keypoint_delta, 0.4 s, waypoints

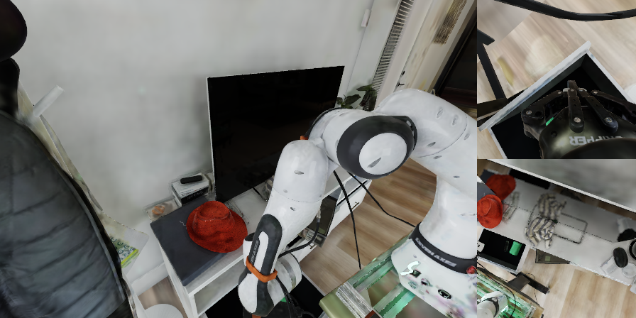R 116 814 233, 15 89 -43, -99 16 -1, 0. Camera 1222, 1 52 85, 100 -2 0

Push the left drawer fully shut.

R512551431539502540532511543
